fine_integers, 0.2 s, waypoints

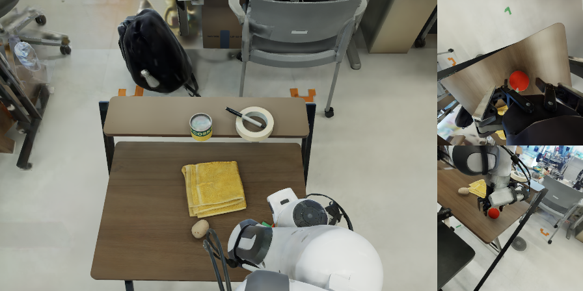R 555 -153 35, 19 1 -98, -92 35 -18, 77. Camera 245 2 1034, 51 3 -86, 5 -100 -1
55451,-15258,3461,-16961,24371,-1492,7655

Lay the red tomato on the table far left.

56133,-15405,2968,-17062,24250,-1761,3479
